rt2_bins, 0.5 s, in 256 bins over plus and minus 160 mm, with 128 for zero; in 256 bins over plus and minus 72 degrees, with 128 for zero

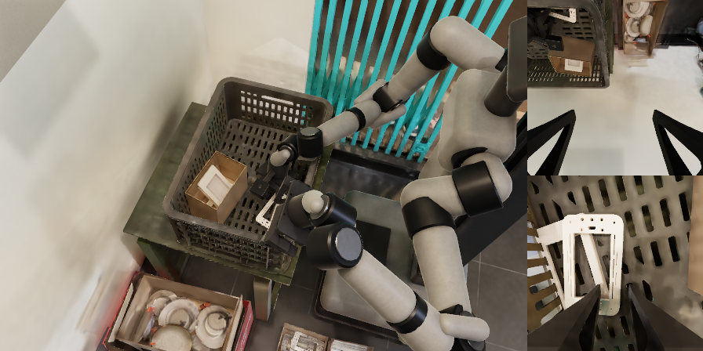R 405 84 570, 1 36 -93, 96 -28 -10, 33. L 347 316 925, 55 -2 -84, 2 100 -1, 89. Camera 265 661 1702, 14 -49 -86, -96 -29 0

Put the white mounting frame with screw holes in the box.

0 128 128 128 128 128 128 162 128 128 128 128 128 128 2
